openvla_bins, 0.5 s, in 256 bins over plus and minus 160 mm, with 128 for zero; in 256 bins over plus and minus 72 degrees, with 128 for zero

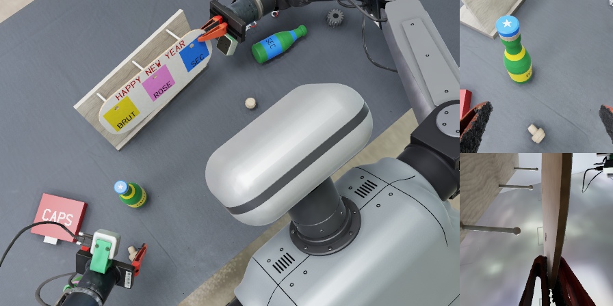R -59 -257 932, -76 54 -37, 65 64 -40, 3. L -216 179 856, 19 -49 85, 96 26 -7, 84. Camera 1064, 0 -24 -97

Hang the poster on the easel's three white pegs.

125 126 129 128 128 128 0 128 128 128 128 128 128 255
